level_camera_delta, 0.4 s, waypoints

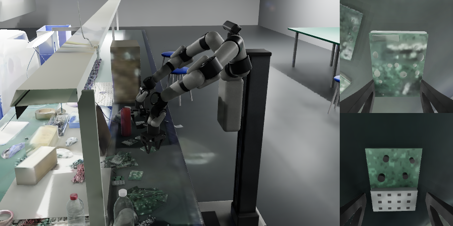R -183 813 2076, -2 100 -2, -96 -2 -28, 74. L -81 754 1561, -5 100 8, 75 -2 66, 54. Camera 828, 0 34 94, 100 0 0

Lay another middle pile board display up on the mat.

R500498501499500500501 L500498499499499500493
